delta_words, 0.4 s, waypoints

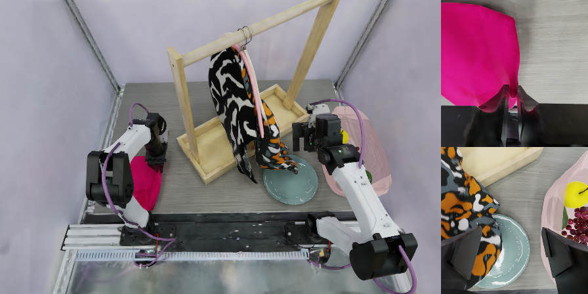R 304 748 463, 4 62 78, 99 -12 5, 86. L -265 892 418, -1 100 2, 100 1 -4, 9. Camera 947, -2 87 50, 100 2 0

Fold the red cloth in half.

R right 0 L up 6 away 3 tipaway 1 close 9
